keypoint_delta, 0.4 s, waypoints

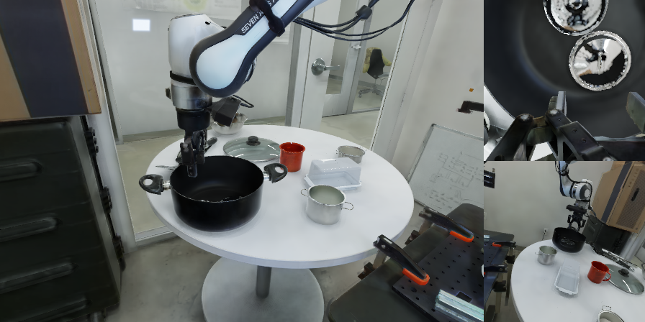R -110 317 587, 0 100 3, -15 3 -99, 60. Camera 446, 1 45 89, 100 -2 0

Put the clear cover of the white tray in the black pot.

R669471548484502516518499471
